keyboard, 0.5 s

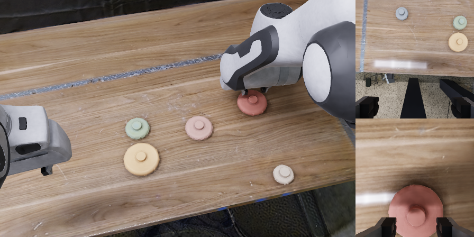R 214 827 629, 1 100 0, 99 -1 15, 42. L -268 577 258, 2 100 0, 96 -2 26, 78. Camera 888, 0 84 54, 100 0 0

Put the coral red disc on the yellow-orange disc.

R> d1 f27 s1
